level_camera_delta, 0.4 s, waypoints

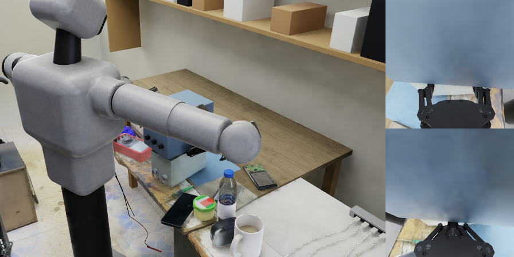R -7 712 1161, -60 57 56, 70 3 72, 0. L -91 710 1261, 66 48 -57, -69 9 -72, 72. Camera 831, 0 47 88, 100 -1 0

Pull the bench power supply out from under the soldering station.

R495490507504499501500 L505487495499501497500
